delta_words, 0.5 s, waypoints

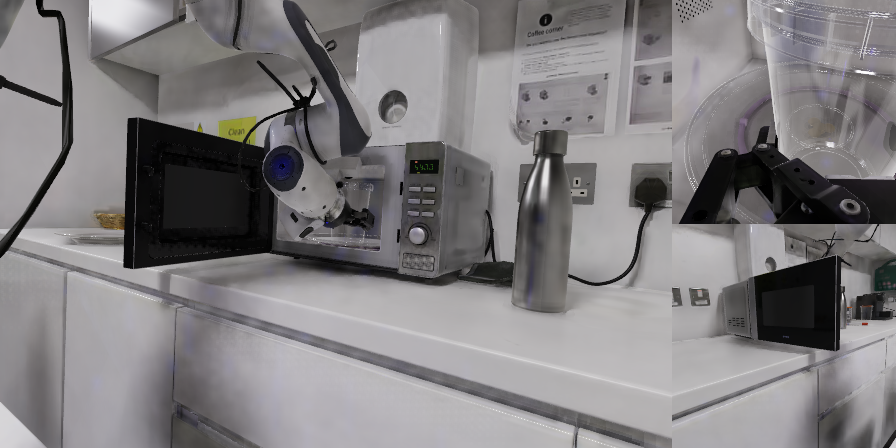R 34 41 931, 35 29 89, 93 0 -36, 81. Camera 131, 0 4 100, 100 -5 0

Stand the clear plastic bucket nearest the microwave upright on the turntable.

R down 2 near 1 tipnear 1 tipleft 1 open 7
